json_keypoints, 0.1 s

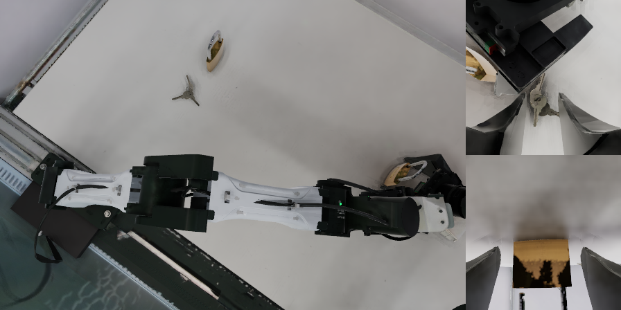R 421 -258 19, 3 41 -91, -99 15 3, 81. L 336 -258 47, 50 -64 -59, -79 -62 0, 30. Camera 142 3 749, 15 10 -98, 57 -82 1
{"right": {"points": [417.2, -307.4, 128.2, 471.5, -265.6, 17.4, 371.3, -250.2, 20.6]}, "left": {"points": [276.6, -181.7, 117.8, 316.6, -273.8, 47.5, 356.2, -242.9, 47.5]}}

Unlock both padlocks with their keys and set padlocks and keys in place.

{"right": {"points": [416.6, -311.9, 141.3, 472.6, -269.5, 31.4, 371.6, -254.0, 33.4]}, "left": {"points": [274.5, -179.4, 135.7, 314.7, -271.3, 65.3, 354.0, -240.4, 65.1]}}
